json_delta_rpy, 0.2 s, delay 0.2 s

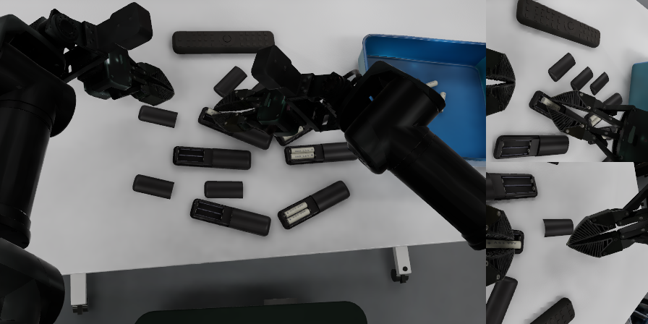R 534 117 29, 25 65 -72, 94 -35 1, 11. L 563 209 53, 8 -66 -75, -99 -13 0, 0. Camera 161 220 872, 31 -16 -94, -6 -99 14

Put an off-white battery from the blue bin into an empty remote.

{"right": {"position": {"x": 0.1, "y": -0.8, "z": 0.4}, "rotation": {"roll": -0.1, "pitch": -0.2, "yaw": 0.0}, "grip": 0.22}}
